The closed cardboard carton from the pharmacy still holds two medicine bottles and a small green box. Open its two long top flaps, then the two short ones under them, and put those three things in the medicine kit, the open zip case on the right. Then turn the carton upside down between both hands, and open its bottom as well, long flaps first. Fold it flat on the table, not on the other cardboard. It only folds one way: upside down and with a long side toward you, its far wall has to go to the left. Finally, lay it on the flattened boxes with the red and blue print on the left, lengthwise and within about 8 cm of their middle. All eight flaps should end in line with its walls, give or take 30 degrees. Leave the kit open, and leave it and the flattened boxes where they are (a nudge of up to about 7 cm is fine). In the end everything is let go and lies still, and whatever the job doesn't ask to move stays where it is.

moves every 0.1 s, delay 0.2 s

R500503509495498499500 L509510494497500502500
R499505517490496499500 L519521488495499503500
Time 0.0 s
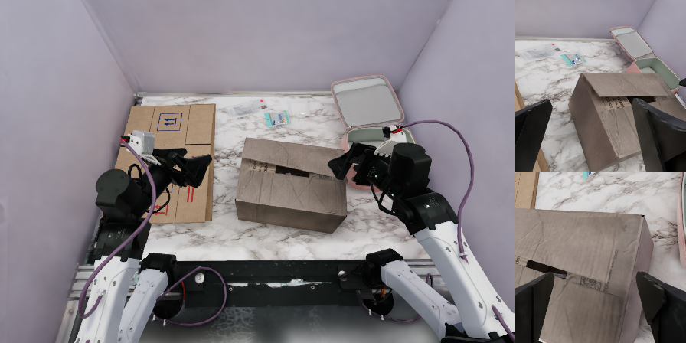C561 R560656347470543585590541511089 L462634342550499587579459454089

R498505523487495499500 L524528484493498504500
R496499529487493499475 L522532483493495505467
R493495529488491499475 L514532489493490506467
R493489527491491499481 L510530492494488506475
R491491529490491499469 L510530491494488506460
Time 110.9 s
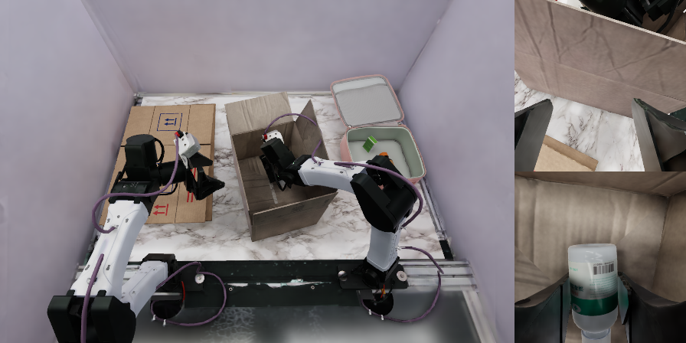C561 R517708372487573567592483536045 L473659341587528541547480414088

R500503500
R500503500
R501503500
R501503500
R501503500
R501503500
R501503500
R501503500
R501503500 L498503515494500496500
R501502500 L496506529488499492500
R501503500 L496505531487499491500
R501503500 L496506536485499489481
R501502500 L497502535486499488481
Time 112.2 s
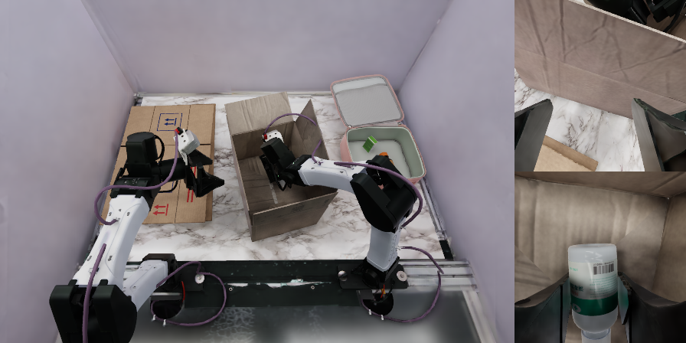C561 R517708372487573567592483536045 L472662345587529540548473416088

R501503500 L499493529492500489485
R501503500 L497499533490500489475
R501503500 L497502534489500489476
R501502500 L496500534490500490482
R501503500 L495504537489500489473
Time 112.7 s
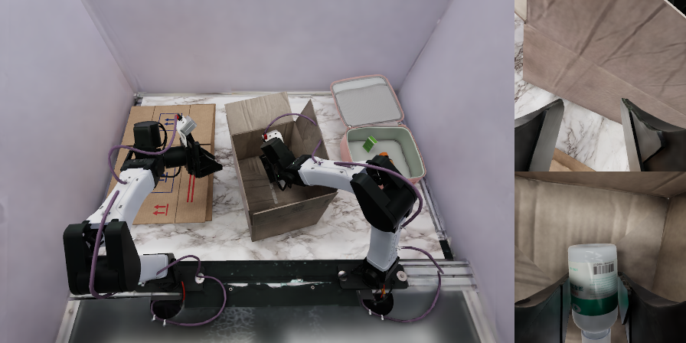C561 R517708372487573567592483536045 L470668357589528537546450426055

R501502500 L495504537488500489474
R501503500 L494503539489500489481
R501503500 L495504542488499489478
R501503500 L497503542488499488480
R501502500 L498502545488499488487
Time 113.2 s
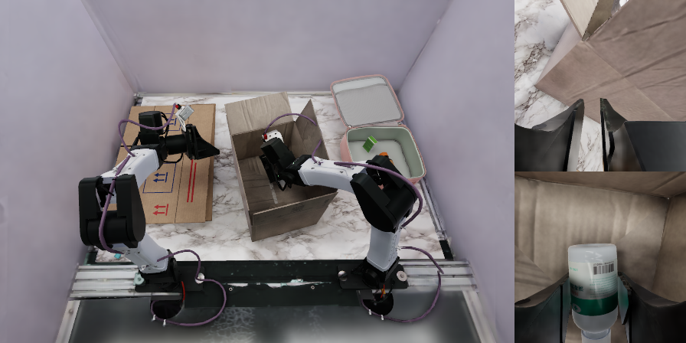C561 R517708372487573567592483536045 L468675372590524535542433439017

R501503500 L503501546487499488500
R501503500 L508500546487499488500
R501503500 L511499543487499488500
R501502500 L519498540486499488500
R501502500 L527497538485499489500
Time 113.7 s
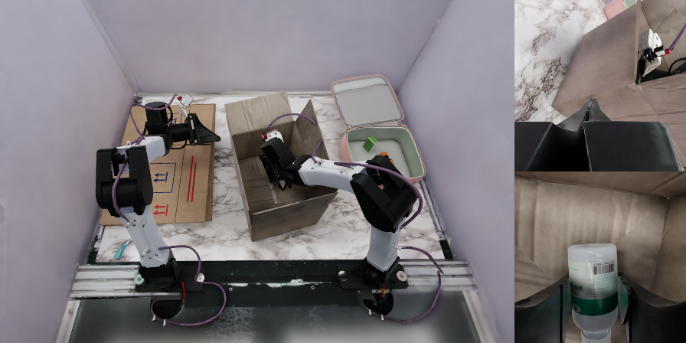C561 R517708372487573567592483536045 L468680389592519535534418455000

R501502500 L530496534486499490500
R501502500 L534496534486498490500
R501503500 L534498534485495491500
R501502500 L533499533485494491500
R501502500 L523483525489495494500
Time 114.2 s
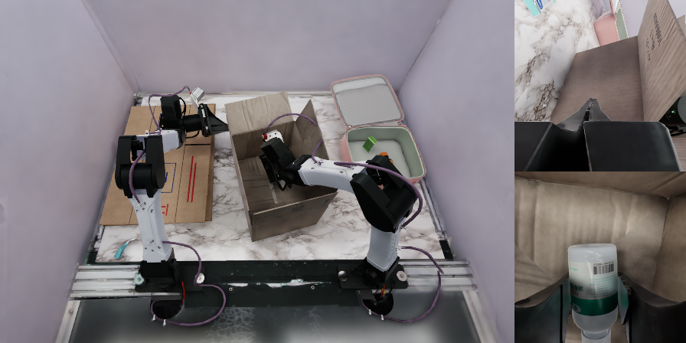C561 R517708372487573567592483536045 L477682402594514531523407472000

R501503500 L512466518494496496500
R501503500 L505451512500499501500
R501502500 L506444507503502506500
R501503499 L510441497506507511500
R501503500 L512439487510510514500
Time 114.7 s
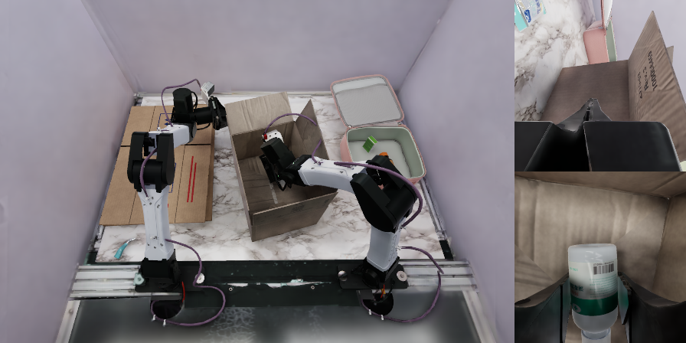C561 R517708372487573567592483536045 L485679409594513531518403484000

R501503500 L518446473510513515500
R501503499 L521458462508514516500
R501503499 L519472459504513514500
R501503499 L515480462503511512500
R501503499 L509485468503507510500
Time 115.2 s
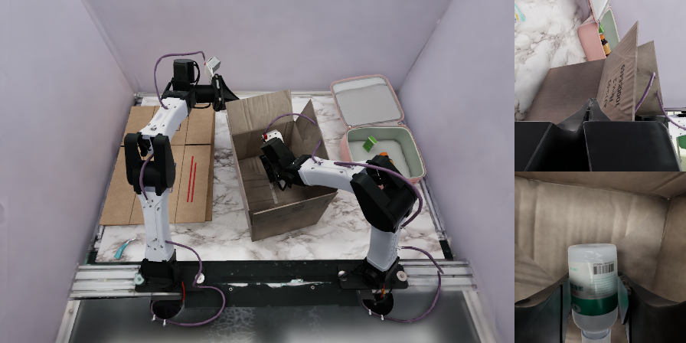C561 R517708372487573567592483536045 L489660407594524523530409471000

R501502499 L505486474503505508500
R501503499 L504484479504504506500
R501503499 L504480483506504505500
R501503499 L504479486506503504500
R501503499 L505480486506503504500
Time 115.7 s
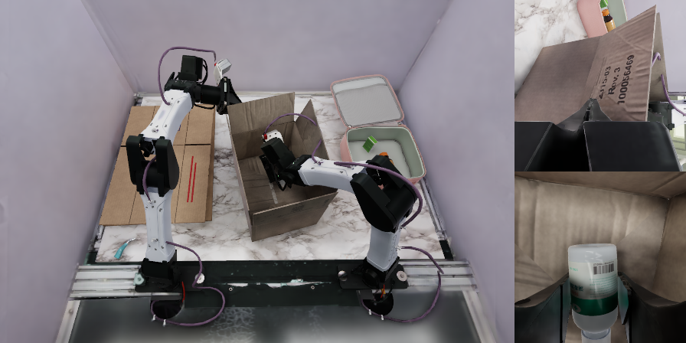C561 R517708372487573567592483536045 L493660399593533514536412469000

R501503499 L506482485506503504500
R501502499 L506482486506503504500
R501503499 L505481488506503503500
R501502499 L503480490506502502500
R501503499 L502481492506502501500
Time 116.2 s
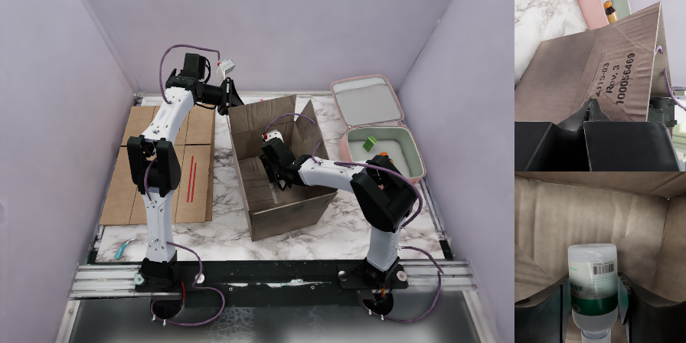C561 R517708372487573567592483536045 L494659396592536512538414467000

R501502499 L501484493505501501500
R501503499 L501484494505501500500
R501502499 L501484494505501500500
R501502499 L502484495504501500500
R501502499 L502486496504501500500
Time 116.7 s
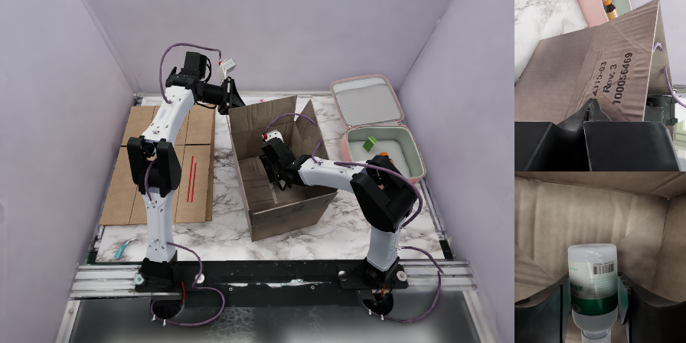C561 R517708372487573567592483536045 L494658395592537511539415465000

R501503499 L501491497
R501503499 L500498499
R501503499 L499503500
R501502499 L499506501
R501502499 L499506501
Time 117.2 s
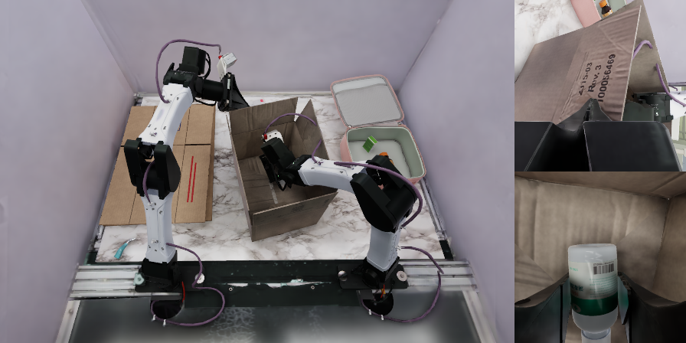C561 R517708372487573567592483536045 L495653394592537512538417460000

R501503499 L499506501
R501502499 L499506501
R501503499 L499505501
R501503499 L500505501
R501503499 L500505501
R501503499 L500505501
R501502499 L500505501
R501502499 L500504501
R501503499 L500503502
R501503499 L500502502
R501502499 L500502502
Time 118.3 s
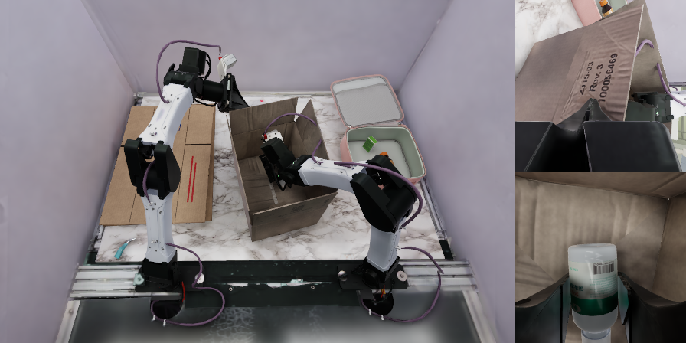C561 R517708372487573567592483536045 L495653393592537512538416461000

R501503499 L500502502
R501488497 L491502505
R500473495 L482502508
R500458493 L474502511501500500500
R500458493 L477501508
R500444496 L475503501505502500500
R498430499504501503490 L477504494509504500500
R495416502506501505490 L475505492513506500500
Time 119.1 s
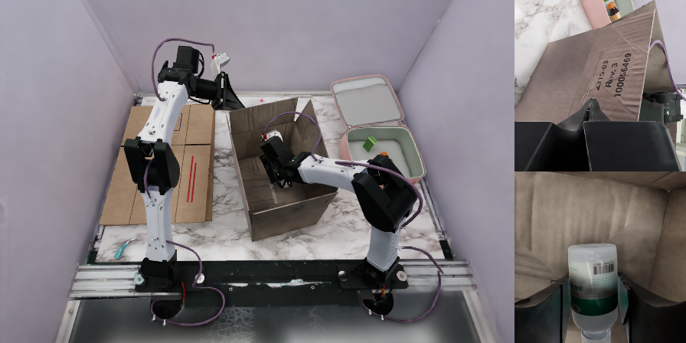C561 R518708370489577563591482538045 L489655397591539514541417461000

R494423504508502506490 L483502490511506499500
R496437502507502506490 L487491491510504498500
R499441501506502505490 L489486488513505498514
R501435502505502504490 L487485485517506498505
R499420507506502505490 L483485484522506499500
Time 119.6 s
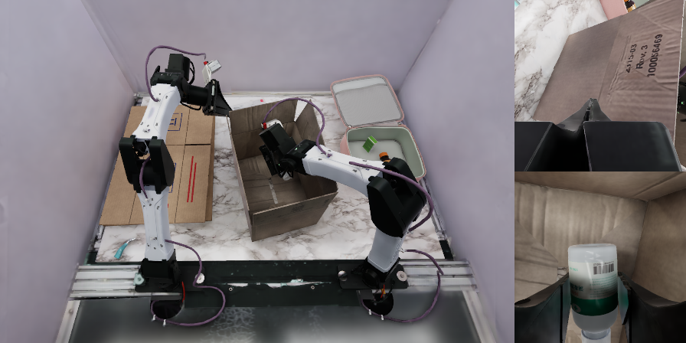C561 R518695371489577563591482538045 L481663397590541514543421456000

R498426508507502506490 L485483489519505498500
R501440503506502505490 L491481494517504497500
R507443499505502503490 L494483494518505497508
R509435499504501503490 L493488489519505498508
R506419504506501505490 L490489486522506499507
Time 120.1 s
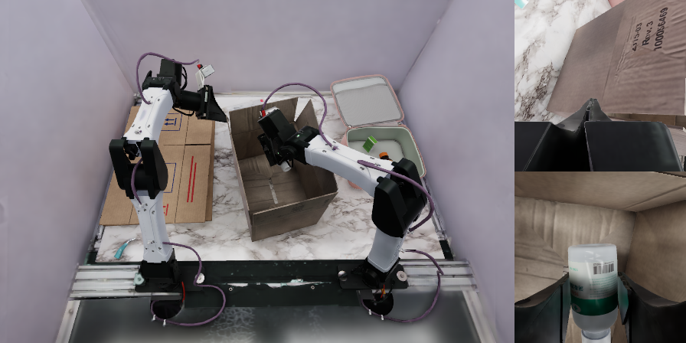C561 R516684373488577563591482538045 L476664394590541517543428445001

R505428504507501505490 L492483491520505498500
R507446499506501503490 L495479496518504498500
R510452494504500501490 L497483494518504498511
R512442494504499501490 L497488489519505498511
R510425499506499503490 L495490485522505498508
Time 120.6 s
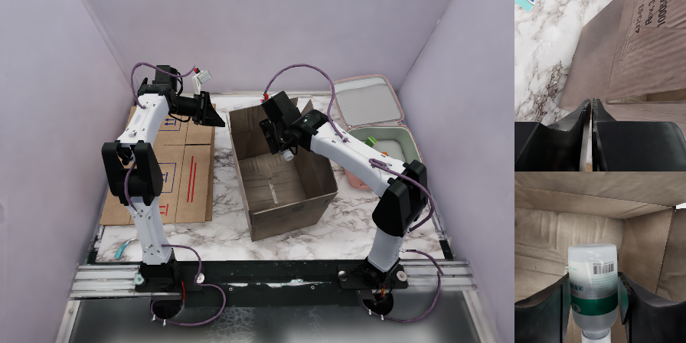C561 R517671375487576564591484537045 L473666391589540520543438434008

R509433500506499504490 L495485490521505498500
R513440497504498502490 L496484491522505498511
R517449492502497500490 L498484492523505499511
R519444491502496499490 L499489487524505499509
R516448492503497501490 L499487490520505499500
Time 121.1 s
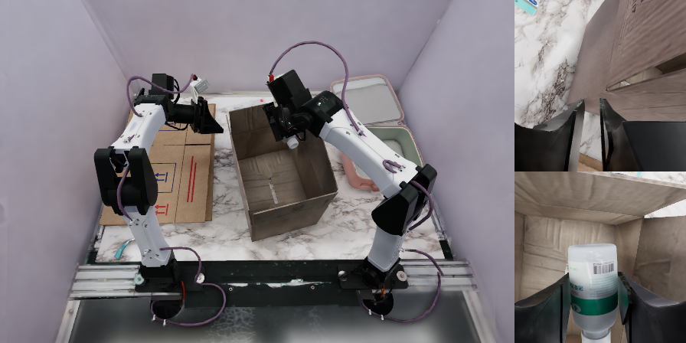C561 R518654376484574566591486538045 L471668387589539523542449425023

R521448489504495501490 L500485492522505499511
R527452487504493500490 L500486492523505499511
R533449487504491499490 L500492486523505500508
R527453488505492500490 L500488490520505499500
R532457488506490500490 L501485492522505500511
